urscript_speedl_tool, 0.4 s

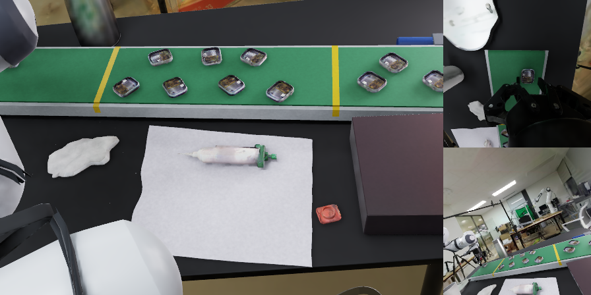R -525 662 865, 0 100 0, 13 0 99, 53. Camera 748, -8 76 64, 99 11 0

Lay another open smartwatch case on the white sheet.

speedl(in_tool([-0.138, -0.016, -0.007, 0.01, 0.00, 0.18]), a=5)
rq_move(86)
